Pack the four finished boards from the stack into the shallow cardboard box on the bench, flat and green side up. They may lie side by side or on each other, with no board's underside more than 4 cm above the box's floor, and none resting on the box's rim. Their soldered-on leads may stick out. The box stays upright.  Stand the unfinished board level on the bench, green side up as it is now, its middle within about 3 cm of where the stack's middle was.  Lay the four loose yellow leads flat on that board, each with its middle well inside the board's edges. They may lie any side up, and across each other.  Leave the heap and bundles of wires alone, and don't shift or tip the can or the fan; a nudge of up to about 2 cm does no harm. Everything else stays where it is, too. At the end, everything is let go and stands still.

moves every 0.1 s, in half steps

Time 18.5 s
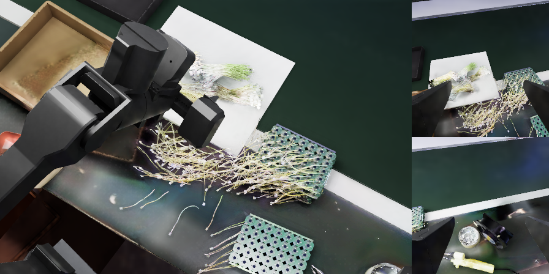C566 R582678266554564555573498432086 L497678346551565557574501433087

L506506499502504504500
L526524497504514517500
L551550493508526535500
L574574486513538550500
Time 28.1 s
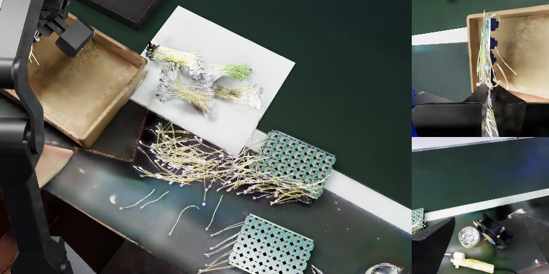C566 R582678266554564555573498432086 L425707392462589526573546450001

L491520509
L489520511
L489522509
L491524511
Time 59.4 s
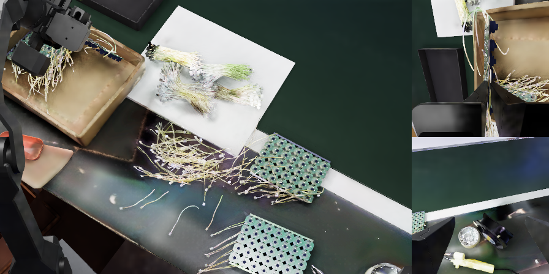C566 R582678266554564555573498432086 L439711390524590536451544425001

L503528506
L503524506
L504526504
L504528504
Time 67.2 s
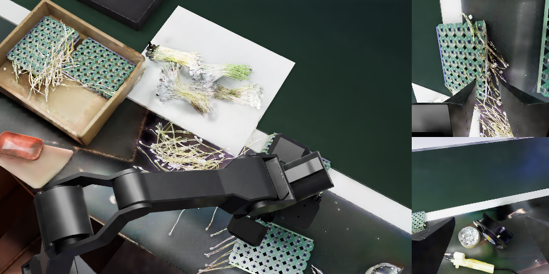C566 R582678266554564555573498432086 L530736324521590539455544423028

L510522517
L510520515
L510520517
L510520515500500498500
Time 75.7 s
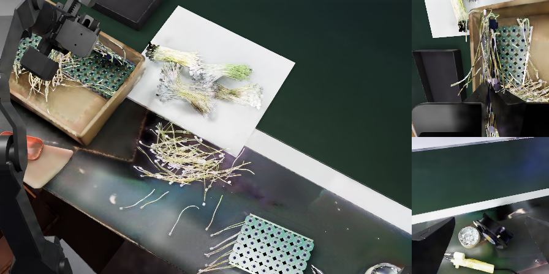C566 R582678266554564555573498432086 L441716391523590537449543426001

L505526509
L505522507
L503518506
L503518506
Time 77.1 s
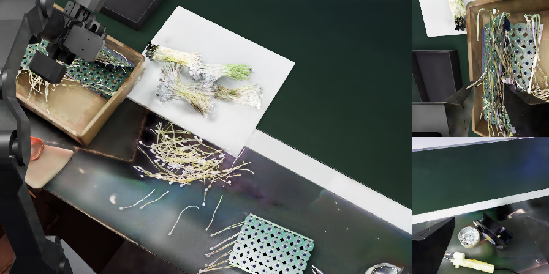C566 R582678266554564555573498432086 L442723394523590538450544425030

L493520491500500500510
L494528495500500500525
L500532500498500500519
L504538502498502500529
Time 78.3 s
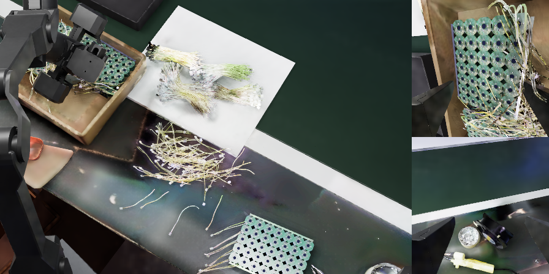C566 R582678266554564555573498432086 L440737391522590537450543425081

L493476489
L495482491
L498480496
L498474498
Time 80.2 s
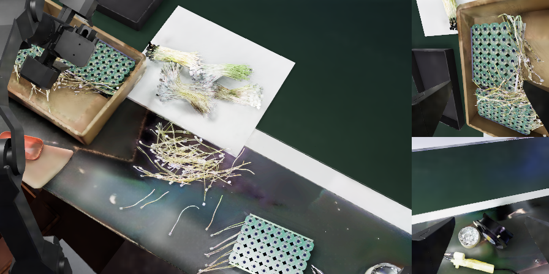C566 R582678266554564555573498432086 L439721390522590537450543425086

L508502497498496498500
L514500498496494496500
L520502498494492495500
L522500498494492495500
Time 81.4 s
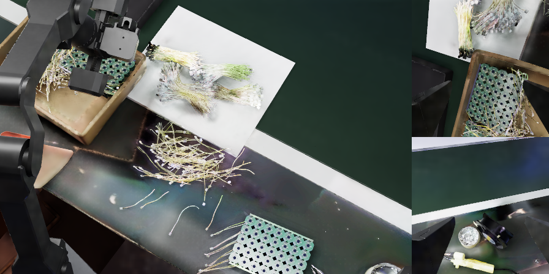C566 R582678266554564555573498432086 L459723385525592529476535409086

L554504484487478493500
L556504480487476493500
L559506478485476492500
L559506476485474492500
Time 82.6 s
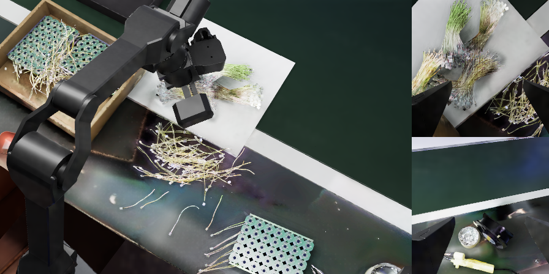C566 R582678266554564555573498432086 L496726367522597512533504406086

L557504452486466499500
L558506448486466500500
L556506446486468500500
L554506443486468500500
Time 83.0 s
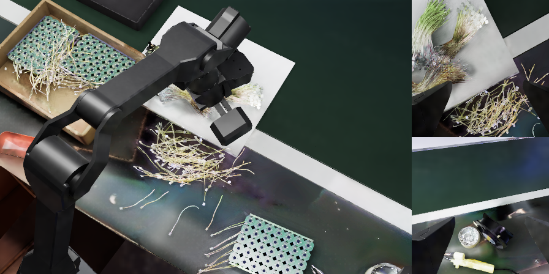C566 R582678266554564555573498432086 L508728356519598507554496416086

L552506443488466501500
L549506441490466503500
L547506439490466503500
L543504438492466503500
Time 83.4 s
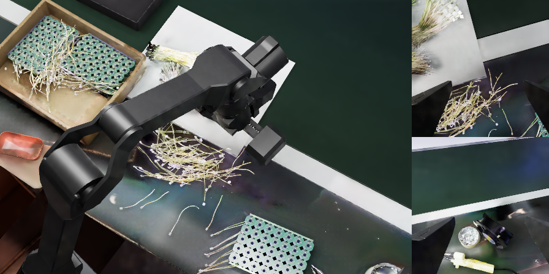C566 R582678266554564555573498432086 L517728346515599505570493429086

L541506438492466503500
L539504436492466503500
L535504435494468503500
L533504435493468505500
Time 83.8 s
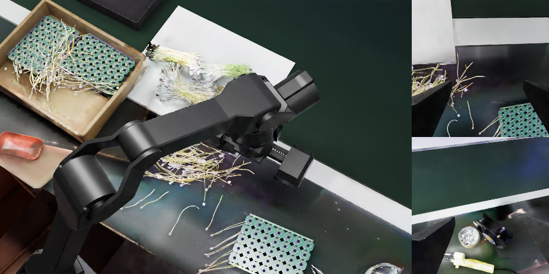C566 R582678266554564555573498432086 L526730332510599503586492450086

L531504439496468504500
L527504438496468504500
L523504436498470504500
L523502438498470504500
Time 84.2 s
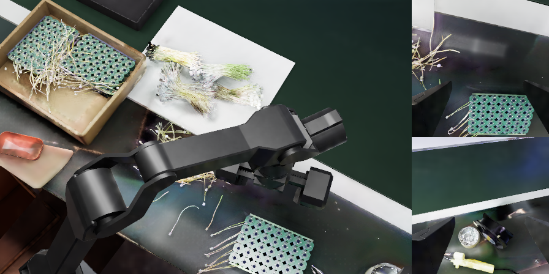C566 R582678266554564555573498432086 L531731320506600502595495469086

L520502442500470504500
L516504441500472504500
L514504445500474502500
L512504445500474502500
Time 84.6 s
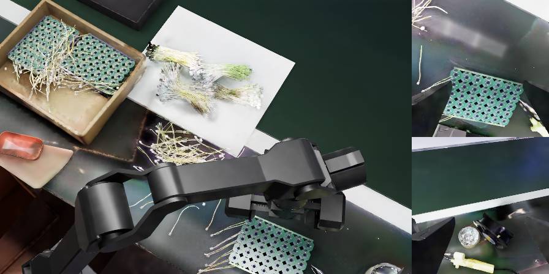C566 R582678266554564555573498432086 L534731309503600503599498488086

L510500449500474502500
L509502451502476502500
L507502452502478502500
L507502454502480502500
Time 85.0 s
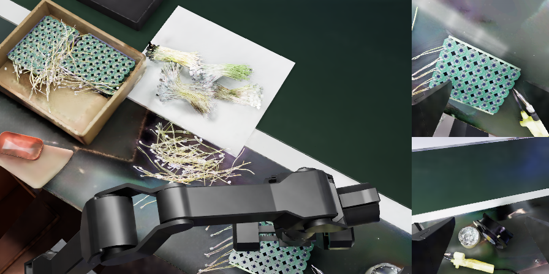C566 R582678266554564555573498432086 L536732299500600505600500504086

L504500458502480500500
L502502464502482500500
L502502466502484500500
L501500470502486500500
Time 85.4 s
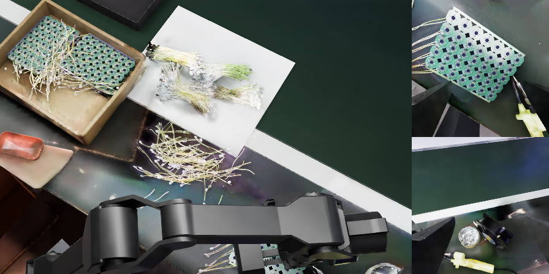C566 R582678266554564555573498432086 L536732292499600507599500516086

L501500474502486500500
L502500478502488500500
L502502482500492500500
L500500484500494500500
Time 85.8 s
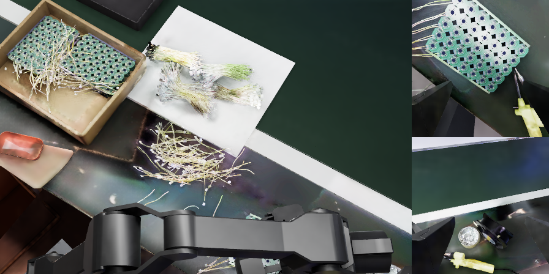C566 R582678266554564555573498432086 L537732288498600508597500523086

L499500490
L499500494500496500500
hold
hold
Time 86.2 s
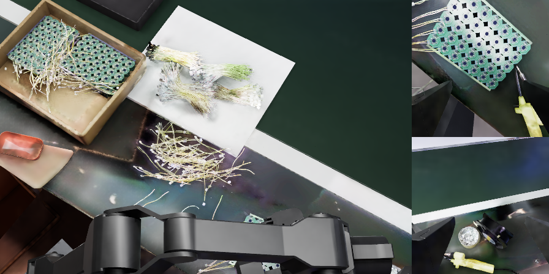C566 R582678266554564555573498432086 L537732287497600508597501524086

hold
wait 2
L500512498
L500526496
L501530494
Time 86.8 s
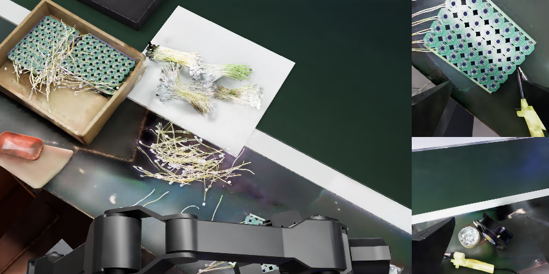C566 R582678266554564555573498432086 L536734287498600508597500525086

L502530496
L500530496
L502528496
L499526506
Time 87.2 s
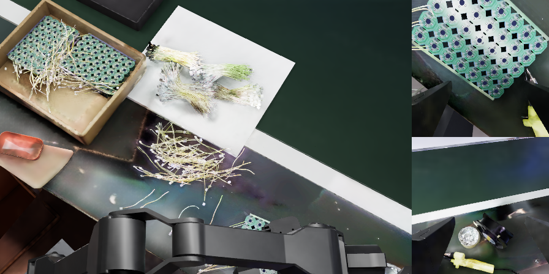C566 R582678266554564555573498432086 L536741286498600508597500525086

L498524516
L498518516
L502508518
L505502525
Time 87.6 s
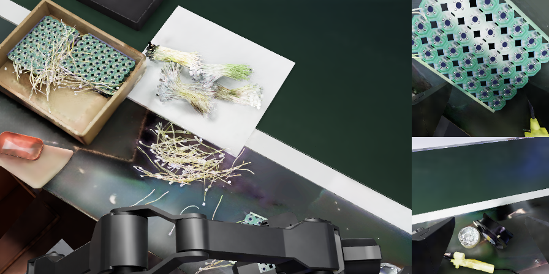C566 R582678266554564555573498432086 L536744289498600508597500525086

L507500529502500500500
L507498529
L507500529
L507500529
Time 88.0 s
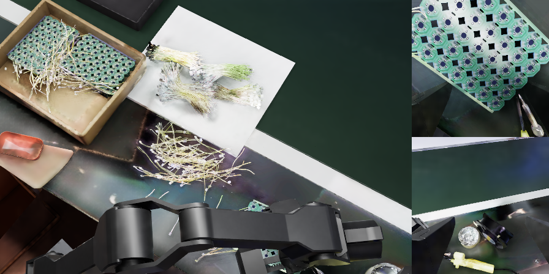C566 R582678266554564555573498432086 L538744294497600508597500525086

L507500529502500500500
L507498529
L509498529
L509500529
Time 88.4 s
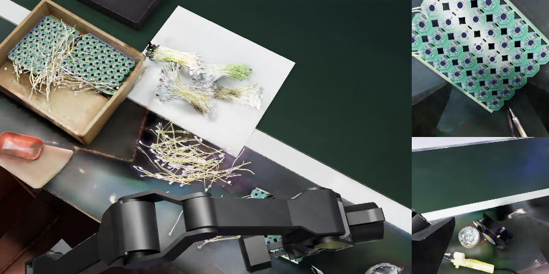C566 R582678266554564555573498432086 L539743301497600509597500525086

L509500529502500500500
L507500529
L507500529
L507500529
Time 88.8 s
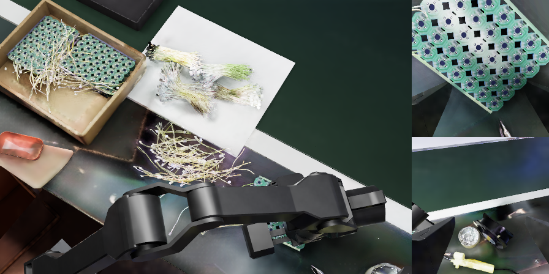C566 R582678266554564555573498432086 L541744306497599510597500525086

L507498527502500500500
L509498529
L509498529
L507500529502500500500
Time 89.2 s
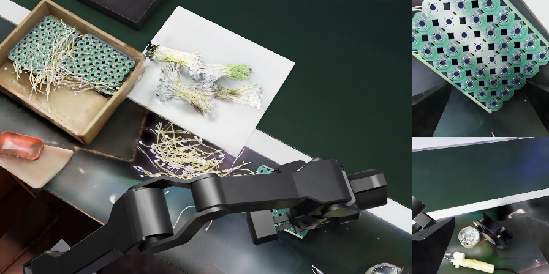C566 R582678266554564555573498432086 L542743312497599510597500525086

L507500529
L507500531
L509500531
L507500529502502502500
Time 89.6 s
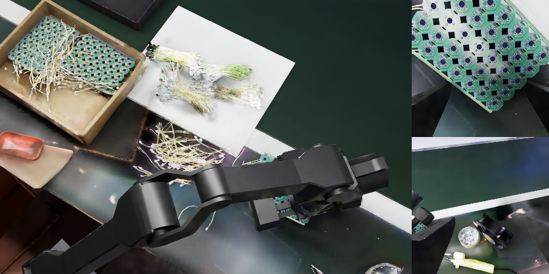C566 R582678266554564555573498432086 L544744318497599511597500525086

L507498529
L507498527
L507498529
L509500529502500498500
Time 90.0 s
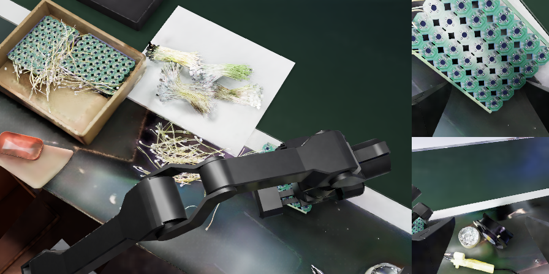C566 R582678266554564555573498432086 L545743324497599512597500525086

L507500529
L507498529
L507498529502500500500
L508498523
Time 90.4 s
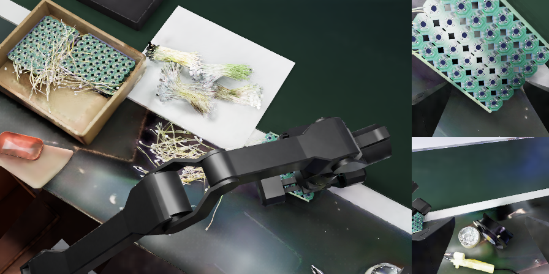C566 R582678266554564555573498432086 L547743329497599513597500525087

L506490503
L503482488
L503484488
L501480494500500500479
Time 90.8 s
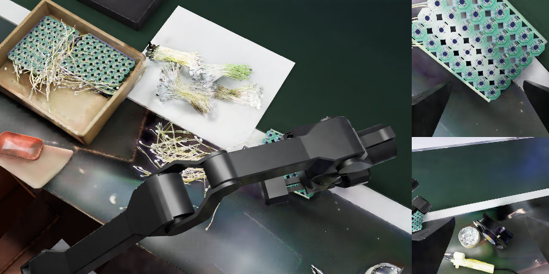C566 R582678266554564555573498432086 L547740328497599513597500524080

L500474496500500500479
L500472496500500500493
L503470494500500500465
L500472496500500500460
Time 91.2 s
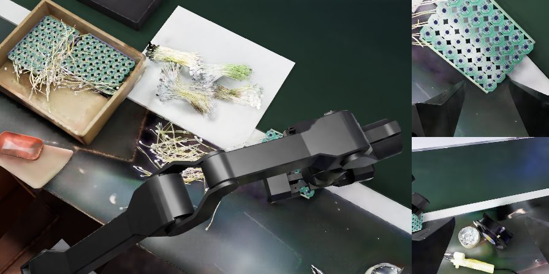C566 R582678266554564555573498432086 L548735328497599513597500524041

L500472496500500500468
L500484496500500500490
L500492498500500500508
hold
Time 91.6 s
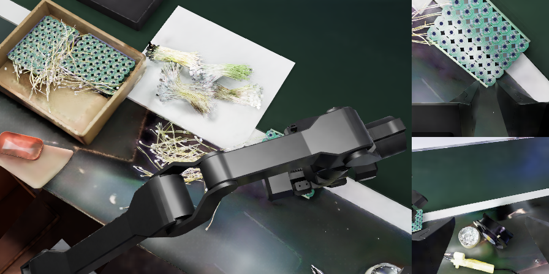C566 R582678266554564555573498432086 L548732327497599513597500524019

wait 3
L500500500
L494496501500504500500
L483494504500508500500
L475492503498512500500
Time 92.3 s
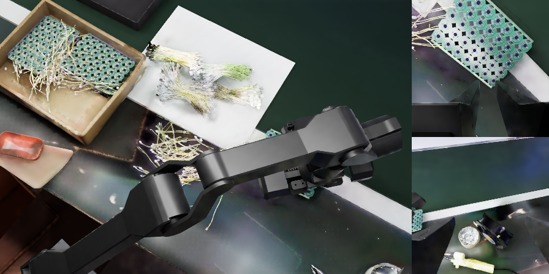C566 R582678266554564555573498432086 L545731327497599513598500521019

L467490505498514502500
L458490501498518502500
L448488500498522502500
L442492498498524500500
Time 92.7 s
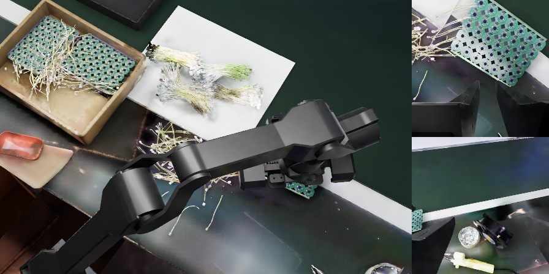C566 R582678266554564555573498432086 L536729327498599511600501508019

L432496495498524502500
L427500490498526502500
L423502488498528500500
L419510483498528500500
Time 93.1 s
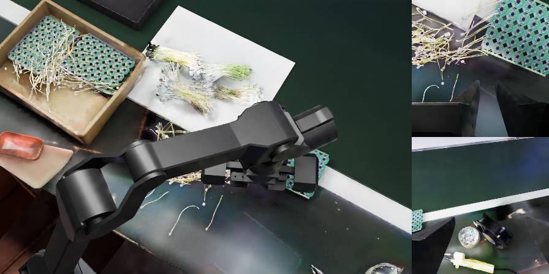C566 R582678266554564555573498432086 L522729325500600510599501490019

L416516481498528500500
L416520477498528500500
L418522475500528500500
L422524476500524500500
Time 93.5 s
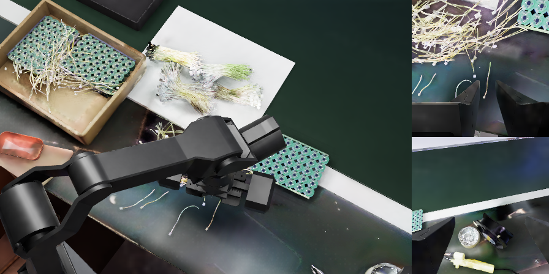C566 R582678266554564555573498432086 L505732320502600509596501471019

L428528474500522500500
L434528475500520500500
L444526476500518500500
L456520481500514500500
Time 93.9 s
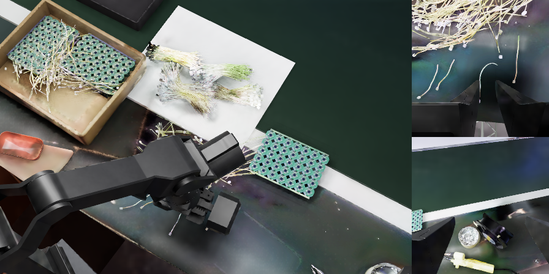C566 R582678266554564555573498432086 L492737315503600508591501459019

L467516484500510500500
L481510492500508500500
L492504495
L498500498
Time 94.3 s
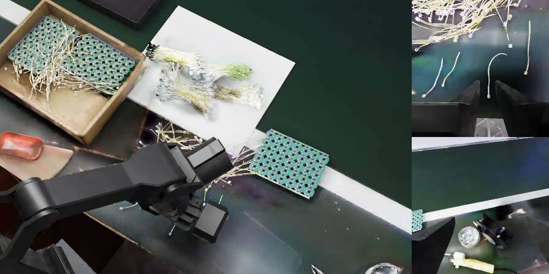C566 R582678266554564555573498432086 L489739313503600508589501455019

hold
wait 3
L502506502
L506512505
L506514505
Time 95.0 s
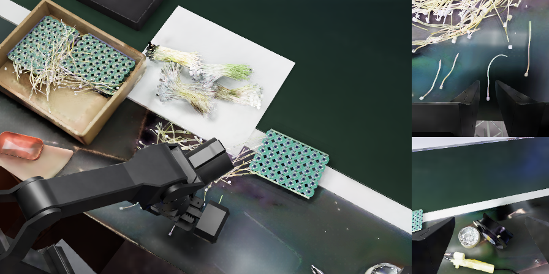C566 R582678266554564555573498432086 L489740314504600508589500455019

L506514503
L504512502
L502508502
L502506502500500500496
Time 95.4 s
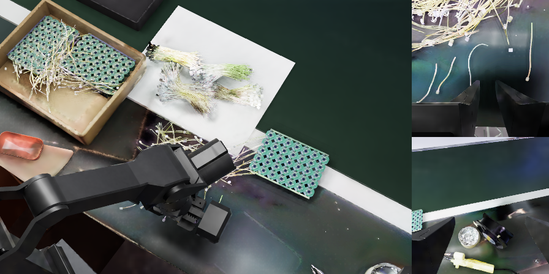C566 R582678266554564555573498432086 L490742314504600508589500455018

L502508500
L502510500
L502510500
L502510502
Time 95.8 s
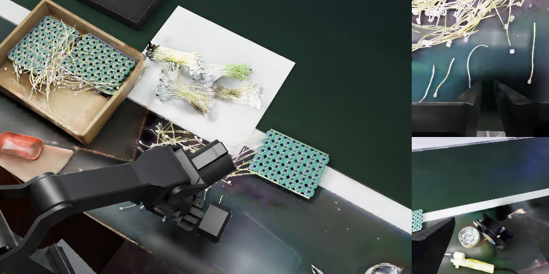C566 R582678266554564555573498432086 L490743314504600508589500455015

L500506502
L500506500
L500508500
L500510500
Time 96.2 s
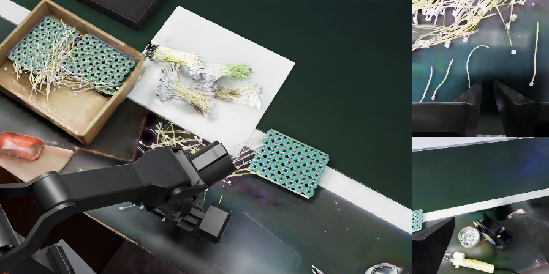C566 R582678266554564555573498432086 L490745315504600508589500455015

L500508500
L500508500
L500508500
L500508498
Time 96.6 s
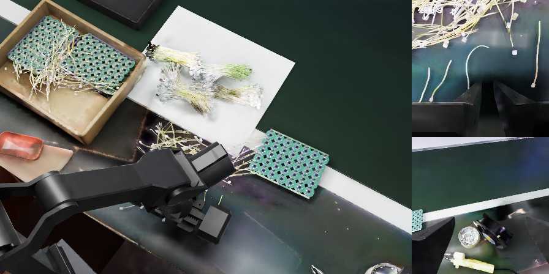C566 R582678266554564555573498432086 L490746315504600508589500455015

L498508498
L498506500
L498506500
L498506500
L498506498
L498506498
L498506498
L498506498
L498506500
L498506500
L498506498
L498506500
L498506498
L496494500
L496482502
L498480504
L495486512500494498500
L490492521500488498500
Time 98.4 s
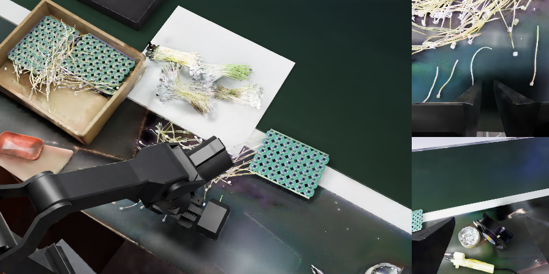C566 R582678266554564555573498432086 L489743315504600508590500456015

L490494521500490500500
L490500521500492500500
L489506523500490500500
L492512515500494500500
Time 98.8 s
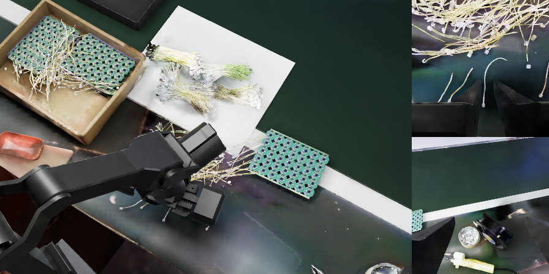C566 R582678266554564555573498432086 L487743320503600508593500464015

L498516504
L500514498
L500510500
L500506500
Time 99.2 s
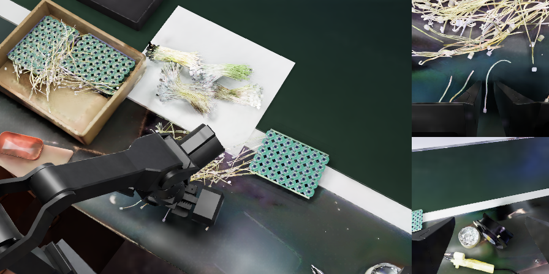C566 R582678266554564555573498432086 L487746321503600508593500464015

L500506500
L500504500500500500495
L500502500500500500495
L500504500500500500495
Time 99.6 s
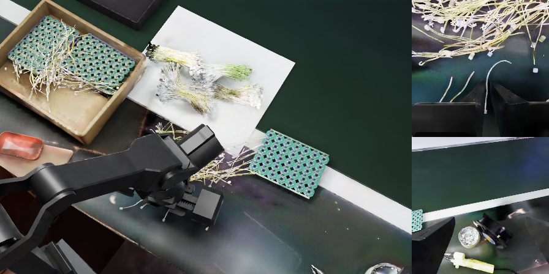C566 R582678266554564555573498432086 L487746321504600508593500464006

L500502498500500500495
L498504498498500502495
L500502498
hold
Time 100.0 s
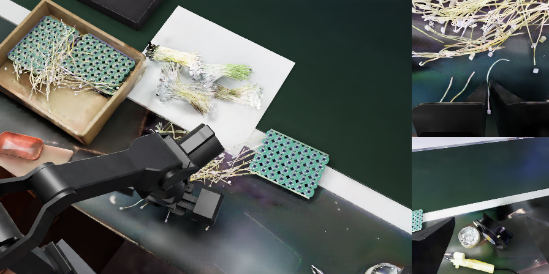C566 R582678266554564555573498432086 L487746321503600508593500464001

hold
L500488498
L500476498
L500470500
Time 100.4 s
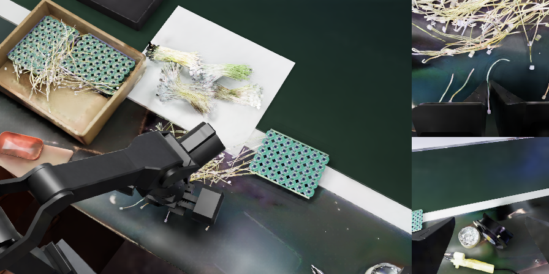C566 R582678266554564555573498432086 L487743320503600507593500464001

L498470500
L500468502
L500468500
L502468500
